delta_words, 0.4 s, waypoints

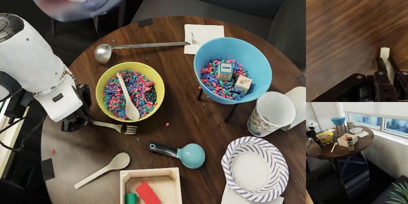R -168 654 275, 20 98 -4, 21 0 98, 8. Camera 668, 0 89 45, 100 0 0

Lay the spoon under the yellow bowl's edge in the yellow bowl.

R left 1 down 2 away 2 cw 1 tipleft 1 close 8
